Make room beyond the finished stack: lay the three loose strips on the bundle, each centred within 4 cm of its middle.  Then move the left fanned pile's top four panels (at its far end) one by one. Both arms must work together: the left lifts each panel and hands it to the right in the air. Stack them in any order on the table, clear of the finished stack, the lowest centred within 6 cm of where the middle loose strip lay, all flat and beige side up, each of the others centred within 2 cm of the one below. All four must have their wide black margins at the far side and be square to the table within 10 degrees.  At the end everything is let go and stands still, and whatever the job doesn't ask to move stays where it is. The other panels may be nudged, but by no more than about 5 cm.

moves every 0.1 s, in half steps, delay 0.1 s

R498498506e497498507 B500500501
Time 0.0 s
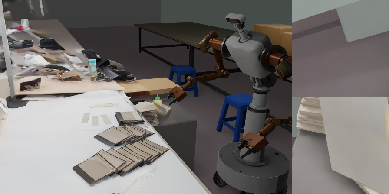C520 R542722820423557469462499593084e672676883 L627719609422555470482526595084e766677652 E500539

R487492521494504498500e488494525 L507504494
R479484541488506497500e476484553 L507504494
R471474562484508496500e466470579 L504502495
R464462574479512494500e455456596 L503502497
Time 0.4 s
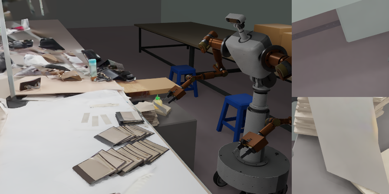C520 R540720826424556468466507594084e669673890 L626719610422555470482526595084e766677652 E500539

R456450577475512492500e443442609
R450436570471510491500e430430614
R445422562468510487500e418414618
R445412545465510486500e406400611
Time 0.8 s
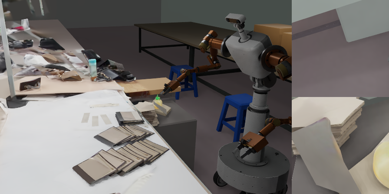C520 R531709842425555464477530593084e657659912 L627719610422555470482526595084e766677652 E500539

R445406523464508483500e397390601
R447404502463504479500e388386586
R452404481464502477500e383384569
R461412463466502473500e385392550
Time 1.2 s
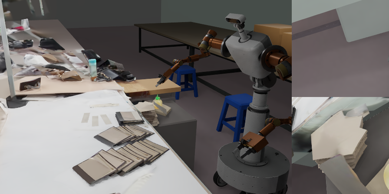C520 R520689845430554453490558581084e636637932 L627719609422555470482526595084e766677652 E500539

R469418449468502472500e384396535
R477430439470500473500e391406519
R485444436476498475500e402422508
R492458445481500477500e420440500
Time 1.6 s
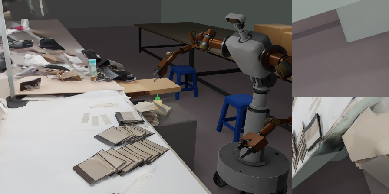C520 R514673835441554441506577564084e614616939 L627719609422555470482526595084e766677652 E500539

R496470457488500482500e443458496
R496482473493498491500e463476496
R496492488e486492498
R497496497
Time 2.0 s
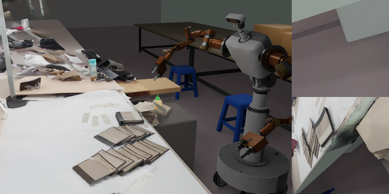C520 R514668827447555436515581557084e603608939 L627719609422555470482526595084e766677652 E500539

R499496497
R499498497
R496498498
R496496498
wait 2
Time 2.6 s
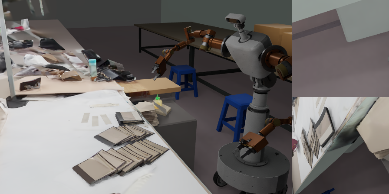C520 R513668827447555436515581557084e603608939 L627719609422555470482526595084e765677651 E500539

L491498501502500501500e494506493
L467490502507502505500e480518470
L436478504511506511500e461530441
L406464507516510515500e440540413
L384450509520514515500e418544389
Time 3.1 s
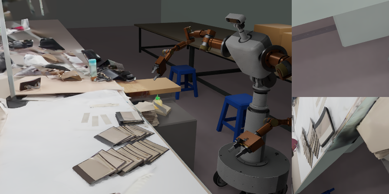C520 R513668827447555436515581557084e602608939 L618716610419553476483519597084e760681642 E500539

L371436510520516515500e396540369
L366422510521518513500e380526354
L371412508518520509500e368508347
L381402501515518506500e362484345
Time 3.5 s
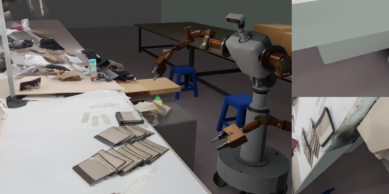C520 R513668827447555436515581557084e602608939 L589700613412547497496500600084e734686611 E500539

L394398496513518499500e360460344
L409394485510514496500e366436351
L429394473507510494500e386416367
L446396463504506491500e403400378
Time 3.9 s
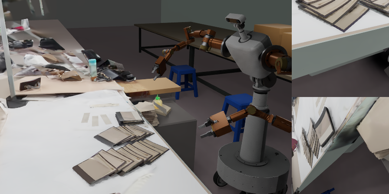C520 R513668827447555436515581557084e602608939 L571683612414549510506490599084e711678584 E500539

L465404458502500490500e426398401
L479410450500498489500e444396415
L490420451500496489500e463404431
L498434456501494492500e477418450
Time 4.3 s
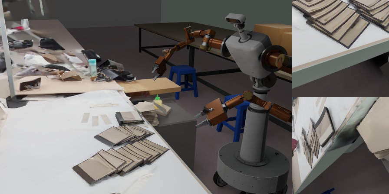C520 R513668827447555436515581557084e602608939 L565664603418556512506488599084e696658564 E500539

L503450467500494494500e490440466
L503470477e495464481
L501488492e499486493
hold
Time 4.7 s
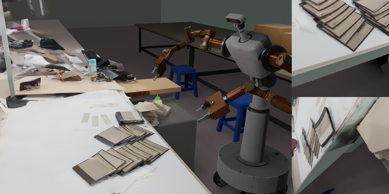C520 R513668827447555436515581557084e602608939 L565655597420559509502487599084e693646557 E500539

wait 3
B505500500
B510501500
B515501500
B518502500
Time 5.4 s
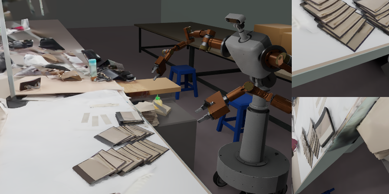C520 R512668827447555436515581557084e601608938 L564655597420559509502487599084e692646556 E500539

B519502499
B519503500
B519503500
B519503499
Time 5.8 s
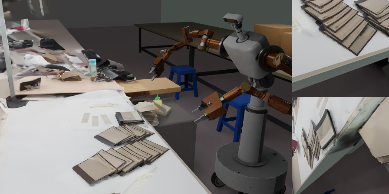C520 R508668825447555436515581557084e597608936 L560655594420559509502487599084e688646554 E500539

B519503499
B519502499
B519502500
B519502500
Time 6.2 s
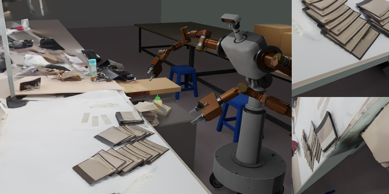C520 R504668822447555436515581557084e593608934 L556655592420559509502487599084e683646552 E500539

B519503499
B519503499
B519503500
B519503500
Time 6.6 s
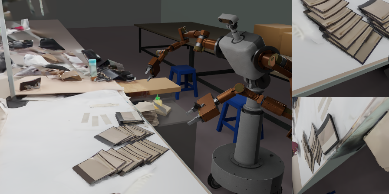C520 R499668820447555436515581557084e588608932 L551655590420559509502487599084e679646549 E500539

B519503499
B519503499
B519503499
B519502499
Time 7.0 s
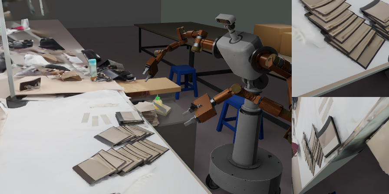C520 R495668818447555436515581557084e584608929 L547655587420559509502487599084e674646547 E500539

B519502499
B519502500
B519503500
B519503499
